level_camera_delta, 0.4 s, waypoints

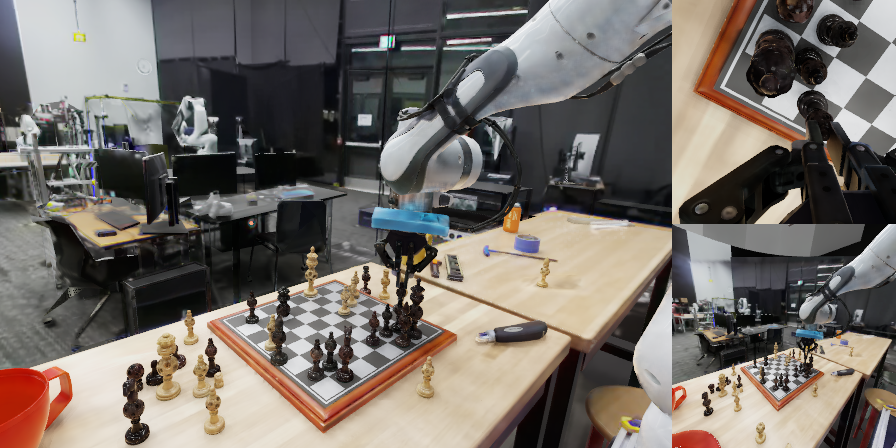R 154 306 729, -1 100 3, -95 -2 30, 9. Camera 419, 1 25 97, 100 -4 0

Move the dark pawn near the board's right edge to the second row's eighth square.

R519505494498500499491
